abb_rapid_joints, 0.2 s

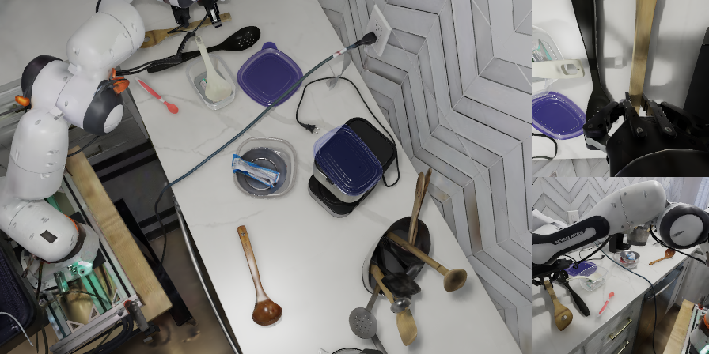R joints 22 39 7 -73 -12 117 47, 687 326 35, 11 -5 -99, 25 97 -2, 26. Camera 322 -525 1366, 16 25 -95, 84 -54 0
MoveAbsJ [22.2,38.7,6.9,-73.0,-12.2,117.2,46.7], vmax, fine, tool0;
g_MoveTo 25.8;

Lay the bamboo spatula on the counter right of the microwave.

MoveAbsJ [21.6,39.4,7.5,-74.0,-11.8,119.8,45.2], vmax, fine, tool0;
g_MoveTo 0.3;
